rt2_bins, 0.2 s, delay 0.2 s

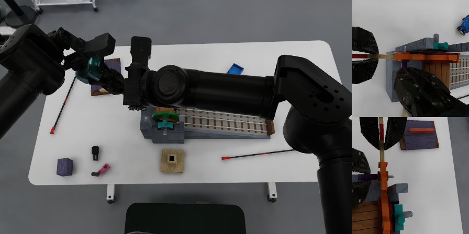R 505 132 176, 38 12 -91, 0 -99 -13, 12. L 535 197 174, 0 -47 -88, -100 -1 1, 8. Camera 146 -4 860, 39 4 -92, 2 -100 -4

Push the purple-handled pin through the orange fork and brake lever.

0 128 128 128 128 128 129 186 128 128 128 128 128 128 255
